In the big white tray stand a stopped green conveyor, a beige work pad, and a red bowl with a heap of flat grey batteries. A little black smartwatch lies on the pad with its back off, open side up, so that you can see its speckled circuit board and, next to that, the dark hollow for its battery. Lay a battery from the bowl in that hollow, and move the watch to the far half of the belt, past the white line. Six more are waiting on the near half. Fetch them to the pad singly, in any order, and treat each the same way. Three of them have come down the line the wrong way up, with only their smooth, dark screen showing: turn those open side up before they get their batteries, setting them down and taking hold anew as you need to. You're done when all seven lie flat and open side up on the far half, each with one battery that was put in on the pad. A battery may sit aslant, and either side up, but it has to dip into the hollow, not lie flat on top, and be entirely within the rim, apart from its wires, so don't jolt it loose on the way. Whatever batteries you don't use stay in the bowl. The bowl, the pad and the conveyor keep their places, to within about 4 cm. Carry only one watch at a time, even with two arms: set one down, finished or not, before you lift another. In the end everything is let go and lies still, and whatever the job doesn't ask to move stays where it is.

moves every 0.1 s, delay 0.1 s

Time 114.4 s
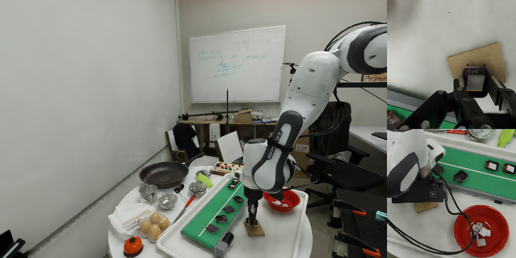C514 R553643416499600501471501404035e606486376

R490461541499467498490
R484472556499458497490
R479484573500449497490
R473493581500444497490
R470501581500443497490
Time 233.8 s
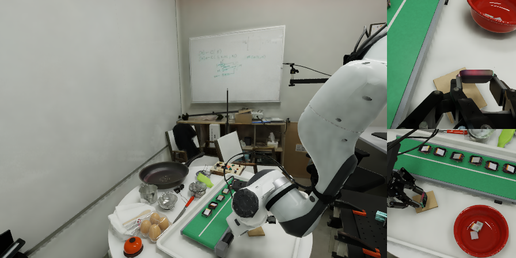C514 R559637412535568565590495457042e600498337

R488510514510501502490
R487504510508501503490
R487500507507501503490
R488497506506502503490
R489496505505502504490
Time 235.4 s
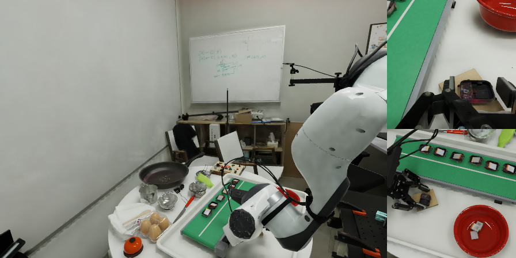C514 R557644417535560572590500456061e595509334

R501498499
R501499499
R501499499
R501499499
R501499499
R501499499
R501499499
R501499499
R501499499
R501499499
R501499499
R501499499
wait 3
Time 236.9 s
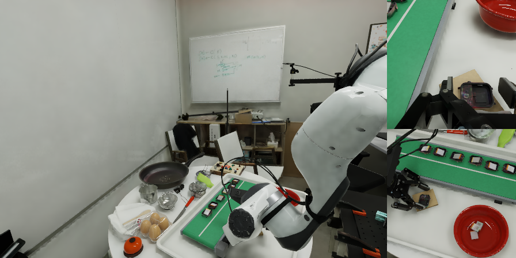C514 R556643417535560572590500456064e596509334

hold
hold
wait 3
R500495500
R500490500
R501477500499501501500
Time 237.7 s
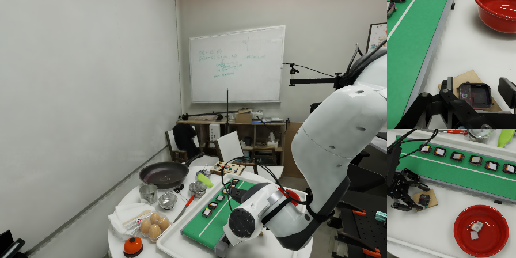C514 R557643417535560572590500456064e596508335

R501465501499501502500
R504456505497505507500
R508453507494509511500
R515461510489517517476
R520472511484523523476
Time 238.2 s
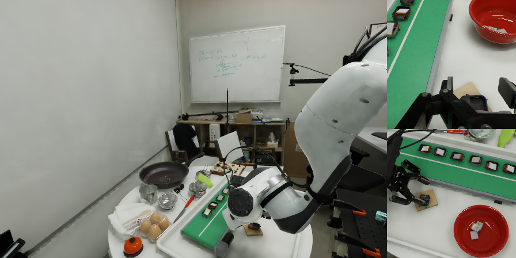C514 R557631418536564568587503451062e600498339

R525487514479533528479
R527495518477540531489
R529498522477547532500
R528499522478552531500
R529498524482557530500
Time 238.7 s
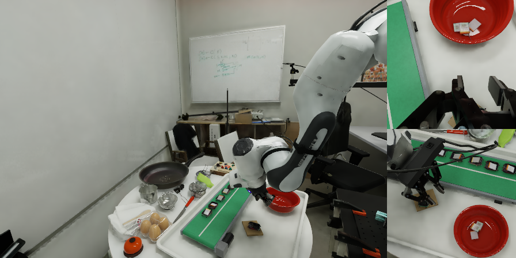C514 R567626425536585538560511420039e607483354

R529498527487561529500
R530498530494564528500
R532499532500567527500
R532502531504567526500
R532504530507566524500
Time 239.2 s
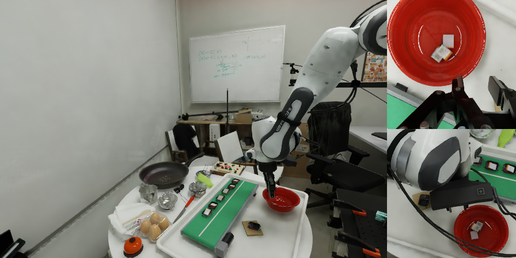C514 R581626437513599499476502403039e618474376

R528512527507557520500
R525519524506548517500
R518529519505534511500
R515537517504523507500
R511540514503513502500
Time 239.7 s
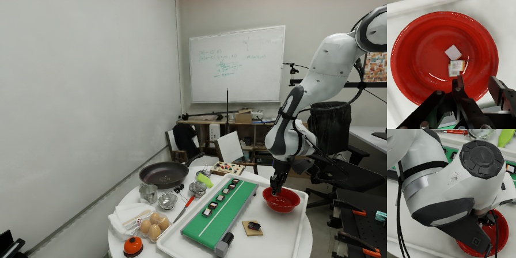C514 R589630443488599502424492435039e624473386

R508542513503508500500
R505535513503505498500
R503528513503504498500
R504520513503503498500
R504515512504503498500
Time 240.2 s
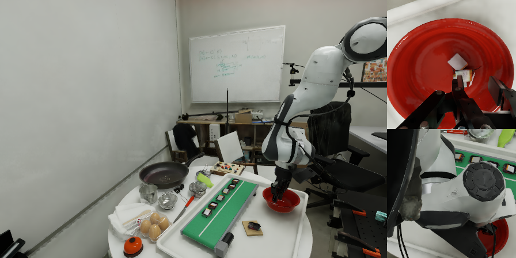C514 R591638444486599503420490441039e623479395

R505512512504503498500
R506511511503503498500
R507511511503502498500
R507511509502502498500
R505509507
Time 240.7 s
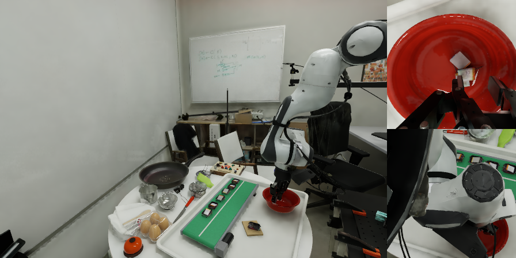C514 R591640446486599505419492442039e622480396

R502505504
R500501502
hold
R499497499
R500497499
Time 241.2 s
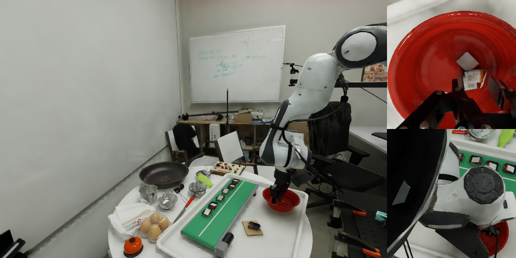C514 R592643447488599506419493442039e620483397

R500497498
R500497498
R500497498
R500497498
R500497498
R501497498
R501498498
R502499498
R502499497
R502500498
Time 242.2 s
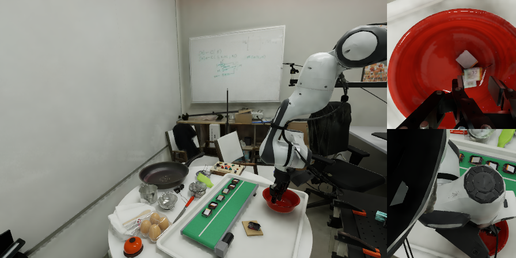C514 R591642447487599506419493442039e620482397

R501500498
hold
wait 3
R499503500501497500494
R499505500501495499494
R498510500502492498500
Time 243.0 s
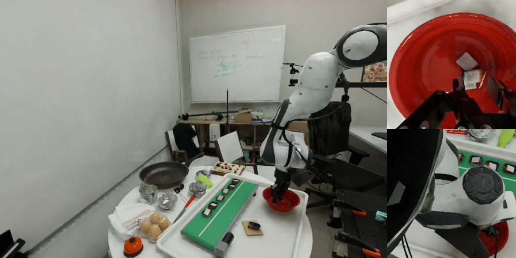C514 R592642447488599506419493442037e620482397

R497514500502491498500
R497517500502492497500
R497519502502494497500
R497518505502496498500
R496516507502498499500
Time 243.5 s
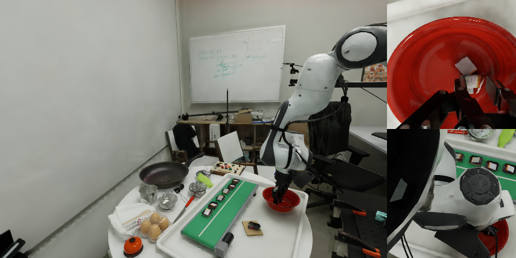C514 R592643445489599505424495435033e620483397

R496513507
R496511507
R496509508
R496509508
R497509508
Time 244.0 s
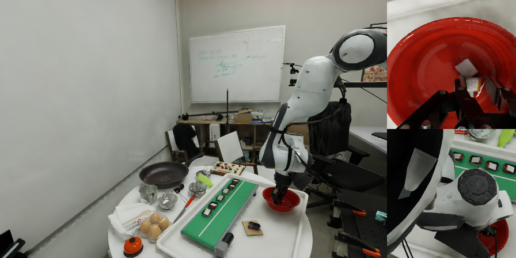C514 R592645445489599506426496433033e619485398

R498509507
R500508505
R500506504
R500503501
hold
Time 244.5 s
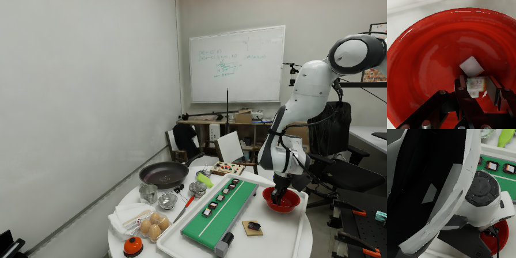C514 R592648447489599507425496434033e618487401

R499498499
R499497499
R499497499
R499497499
R500497499500499500467
R500497499500499500467
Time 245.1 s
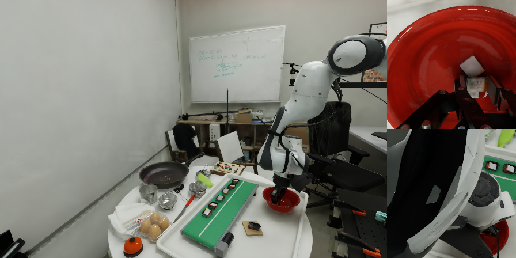C514 R591648447489599507425497434031e618488402

R500497499500500500470
R500497499500500500473
R500497499500500500473
R500498499500500500473
R500498498
R501499498
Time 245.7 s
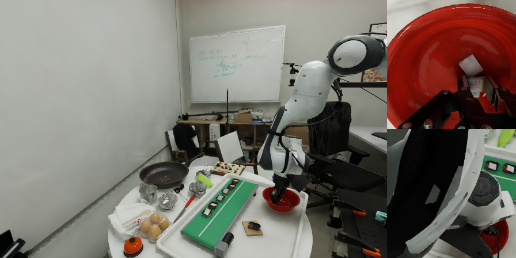C514 R591648448489599507426497433026e618488401

R501499498
R502499498
R503495498
R503491499
R503481498499502498490
R502472497497503498490
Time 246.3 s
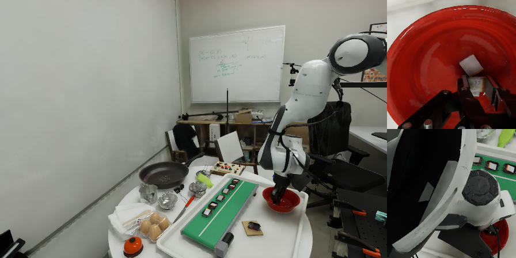C514 R592647448490599508426498433026e618486399

R500461493495506496490
R499453490493509495490
R495452484493512494490
R492454479493515494490
R483467469494518495490
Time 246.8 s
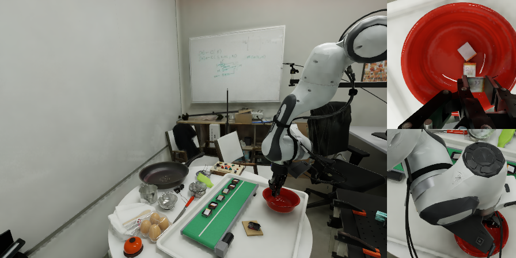C514 R590633448495600505421499439026e618478385

R475479463495520496490
R470492459496521497490
R468501460497521497490
R474504468498518497490
R480505478499514497490
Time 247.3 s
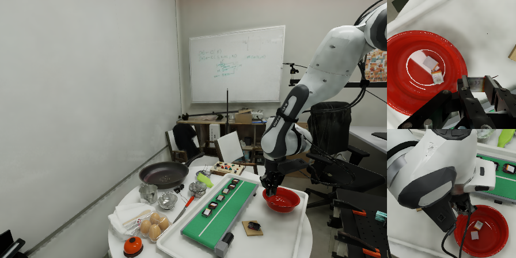C514 R579625434498600501409498459026e619473372

R489505490499510497490
R495506498499507497490
R498505503499505497490
R499505505499503497490
R499505505500502497490
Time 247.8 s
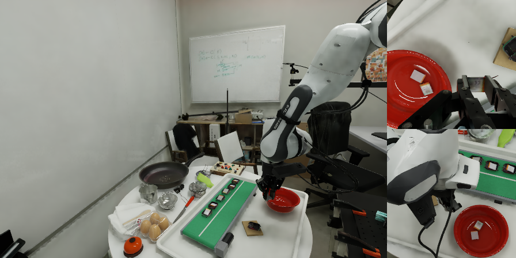C514 R575625428498600500405498467026e618473368

R498505505
R498505504
R498505505
R498505505
R498504504
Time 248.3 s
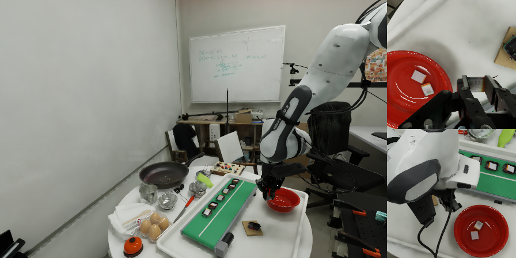C514 R575626429499600500405499469026e617473368

R499503503
hold
hold
hold
R500498499
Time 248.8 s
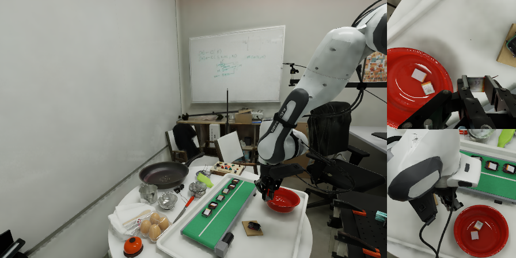C514 R574627430501600501405501469026e615475368

R500498499
R500498499
R500498498
R500498498
R500498498
R500498498
R497500496499503501490
R495502494500506501490
R487508487500515501490
R480514481501522500490
R469523472502533500490
R462532468504540500490
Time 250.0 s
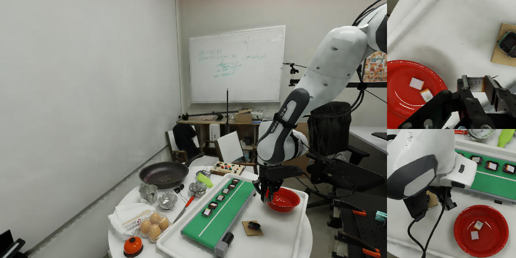C514 R571627426501600500401501484026e614476366

R461537469505542499490
R463540472505541499490
R471535481505533499490
R478529489504526499490
R486521496503517500490
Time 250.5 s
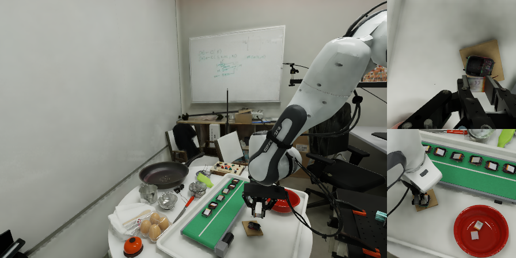C514 R559636413502600503405501531026e606484355

R491515501502511500490
R495510504501507500490
R498508504500504500490
R499506503
R499507502
